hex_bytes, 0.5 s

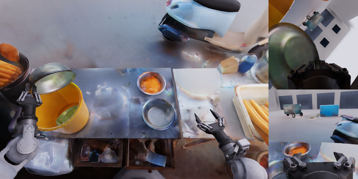R 343 700 261, -22 28 93, 97 2 23, 90. L -501 521 349, -25 -7 97, -68 -70 -22, 15. Camera 974, -3 86 50, 100 3 0

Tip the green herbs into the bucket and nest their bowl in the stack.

80080080080080080000057E1EF88D9E597C2B0FFF
